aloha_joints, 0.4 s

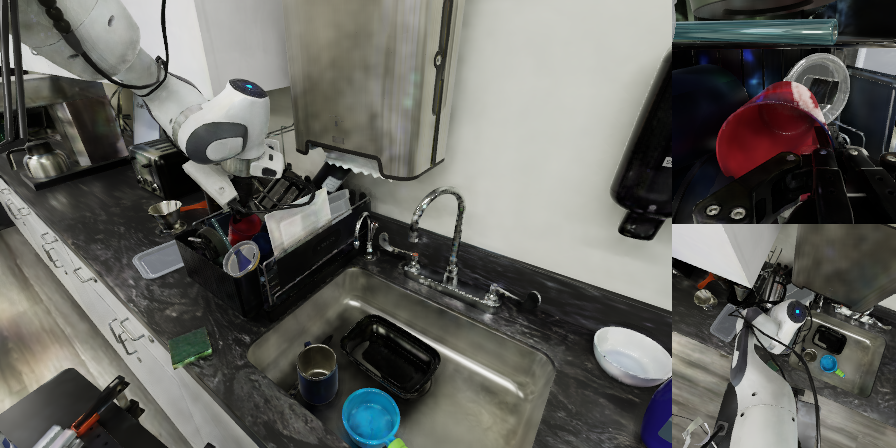R joints -18 14 26 -124 27 141 -6, 574 139 334, 7 39 -92, 14 91 40, 5. Camera 75 -471 742, 73 46 -51, 52 -85 -4
[-0.319, 0.241, 0.457, -2.166, 0.465, 2.454, -0.104, 0.06]

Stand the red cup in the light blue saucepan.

[-0.369, 0.026, 0.437, -2.084, 0.483, 2.147, -0.069, 0.00]
